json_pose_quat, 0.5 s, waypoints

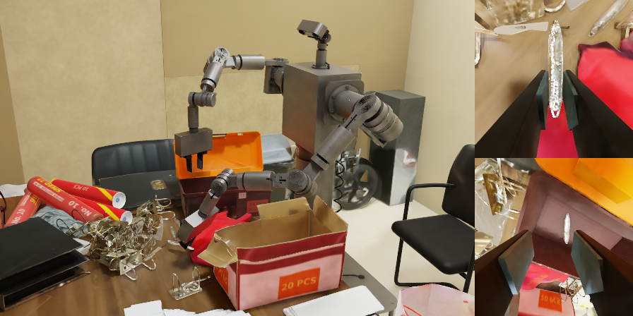R 458 -160 204, 0 1 -100, -94 -33 0, 41. L 581 156 51, 31 -38 -87, -77 -64 0, 14. Camera 942 1680 934, -32 -88 -34, -94 34 0
{"right": {"position": [0.458, -0.160, 0.204], "rotation": [0.003, -0.816, 0.577, 0.001], "gripper": 0.041}, "left": {"position": [0.581, 0.156, 0.051], "rotation": [0.111, 0.874, -0.412, 0.231], "gripper": 0.014}}

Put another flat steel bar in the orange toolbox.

{"right": {"rotation": [0.003, -0.816, 0.578, 0.002], "gripper": 0.040}, "left": {"position": [0.564, 0.077, 0.160], "rotation": [0.142, 0.841, -0.449, 0.266], "gripper": 0.000}}
